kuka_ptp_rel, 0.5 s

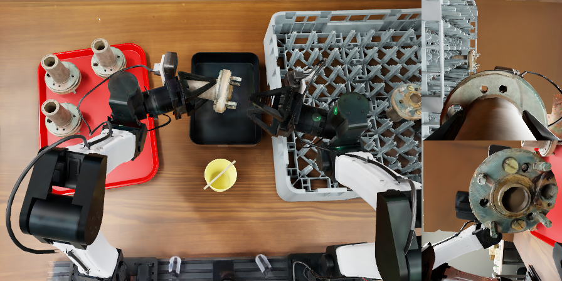R joints 3 91 33 56 -69 82, 327 -67 230, 29 96 -1, 7 -4 -100, 95. L joints -9 107 46 56 63 -88, 383 22 209, 27 -96 -2, 4 -1 100, 46. Camera 42 30 909, 30 -1 -95, -3 -100 0

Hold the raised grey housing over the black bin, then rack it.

R: PTP_REL {A1 1.16, A2 1.79, A3 -0.02, A4 3.93, A5 0.04, A6 3.57}
R: GRIP(95.0)
L: PTP_REL {A1 -0.03, A2 0.12, A3 -0.08, A4 -0.09, A5 -0.17, A6 -0.17}
L: GRIP(0.0)
